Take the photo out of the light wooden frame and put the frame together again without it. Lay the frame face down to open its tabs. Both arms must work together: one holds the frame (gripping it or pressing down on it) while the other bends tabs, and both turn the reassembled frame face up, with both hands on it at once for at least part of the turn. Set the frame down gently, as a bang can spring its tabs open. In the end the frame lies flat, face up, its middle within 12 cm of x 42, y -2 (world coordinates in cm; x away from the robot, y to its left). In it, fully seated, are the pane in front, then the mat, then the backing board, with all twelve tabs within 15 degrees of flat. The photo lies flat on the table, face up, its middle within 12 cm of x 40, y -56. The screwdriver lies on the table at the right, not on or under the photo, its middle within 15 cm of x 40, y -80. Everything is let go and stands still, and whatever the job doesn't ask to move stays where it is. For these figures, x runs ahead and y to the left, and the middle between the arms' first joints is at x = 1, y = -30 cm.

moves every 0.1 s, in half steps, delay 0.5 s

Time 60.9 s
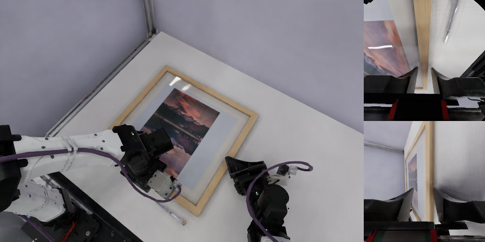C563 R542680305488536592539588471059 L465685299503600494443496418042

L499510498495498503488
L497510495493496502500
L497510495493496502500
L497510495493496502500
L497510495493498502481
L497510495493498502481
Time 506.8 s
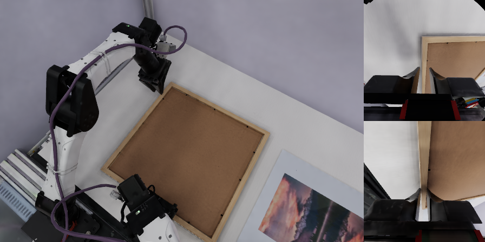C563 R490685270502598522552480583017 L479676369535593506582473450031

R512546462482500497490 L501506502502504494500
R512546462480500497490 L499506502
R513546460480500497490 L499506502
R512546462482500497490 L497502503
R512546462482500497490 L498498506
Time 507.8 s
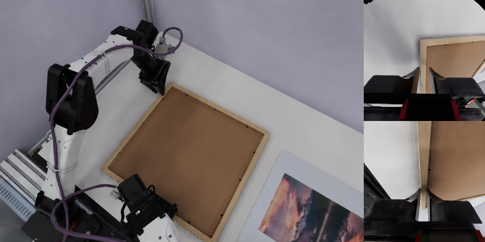C563 R490685270502598522552480583017 L479680371541591504580466450031

R512546462480500497490 L501496498
R513546460480500497490
R512546462482500497490
R513546460482500497490
R513546460480500497490
R512546462480500497490
R513546460482500497490
R513546460482500497490
R513546460480500497490
R513546460480500497490
R513546460480500497490
R512546462482500497490
R512546462482500497490
R512546462482500497490 L499500496498502501485
R512546462482500497490 L496504493496502501485
R512546462480500497490 L496510493495502503489
R513546460480500497490 L499516498
R512546462482500497490 L498518499
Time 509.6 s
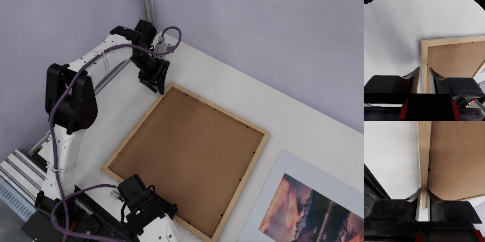C563 R490685270502598522552480583017 L479680371541591504579466450029

R512546462482500497490 L500524500498504501500
R513546460480500497490 L500530500
R512546462480500497490 L500530500
R512546462482500497490 L500534500495504503500
R513546460480500497490 L499536502
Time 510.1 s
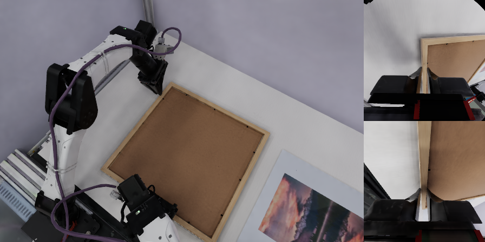C563 R490685270502598522552480583017 L478680370541591503580466450017

R512546462482500497490 L501536502
R513546460480500497490 L501532502
R513546460480500497490 L501528504
R512546462482500497490 L501526504
R512546462482500497490 L501526504
R513546460480500497490 L503522505
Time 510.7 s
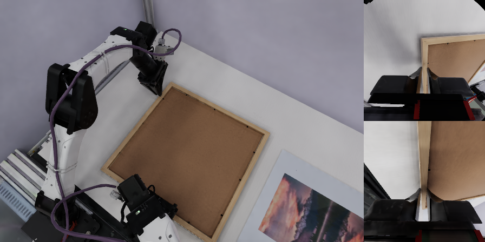C563 R490685270502598522552480583017 L478681370540592501579466450017

R512546462482500497490 L503512505
R512546462482500497490 L504502507
R512546462482500497490 L502502507
R513546460480500497490 L503502505
R512546462480500497490 L501502504
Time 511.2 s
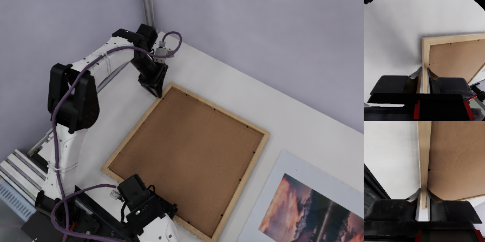C563 R490685270502598522552480583017 L478684369539592499579465450017

R512546462482500497490
R512546462482500497490
R512546462482500497490
R513546460480500497490
R513546460480500497490 L497522489495500505500
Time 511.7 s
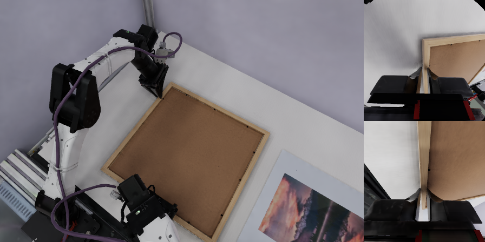C563 R490685270502598522552480583017 L478684370540592499579465449017

R512546462482500497490 L495542474489500509500
R512546462482500497490 L514540458484502504500
R512546462482500497490 L530536444480504499500
R513546460480500497490 L541532433476506496500
R513546460480500497490 L552530423473506493500
R513546460480500497490 L556528418469508492500
R512546462482500497490 L553524413466506489500
R512546462482498497490 L550522414466506489500
R512546462482498497490 L550524414466506489500
R512546462482498497490 L528528435477504502500
R512546462482498497490 L506534456486500513500
R512546462482498497490 L498536460497500526500
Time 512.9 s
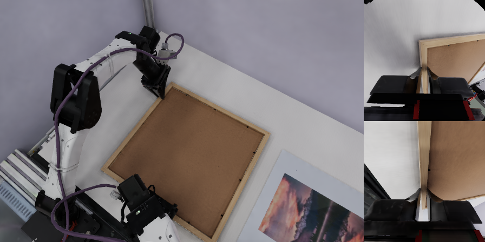C563 R490685270502598522552480583017 L480685369542591499578464448017

R512546462482498497490 L491538466506500539500
R512546462482498497490 L480536474513498549500
R512546462482498497490 L472538480516498554500
R512546462482498497490 L469540485515496552500
R512546462482498497490 L466542489512494549500
R512546462482498497490 L475540499508492539500
